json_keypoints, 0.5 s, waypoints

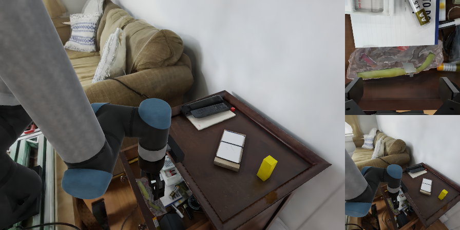R 329 -47 -19, -17 0 -99, 4 -100 0, 85. Camera 270 -375 532, 32 70 -63, 90 -44 -3
{"arm": {"points": [349.6, -46.3, 99.2, 327.0, 5.5, -19.0, 330.9, -99.3, -19.2]}}

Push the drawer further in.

{"arm": {"points": [345.2, -46.3, 85.1, 322.5, 5.5, -33.0, 326.5, -99.4, -33.1]}}
